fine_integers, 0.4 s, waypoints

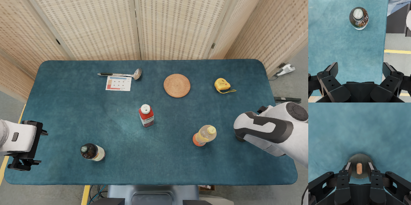R 412 -446 36, 0 0 -100, -66 -75 0, 31. L 293 385 278, 0 0 -100, -100 -3 0, 85. Camera 225 -6 852, 39 2 -92, 2 -100 -1
41199,-44565,3559,-29377,11064,21,3111,29292,38469,27758,-22481,21923,-36,8490

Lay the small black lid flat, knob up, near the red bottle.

41073,-44394,3884,-29359,11058,-19,8,29277,38463,27752,-22505,21910,-28,8500
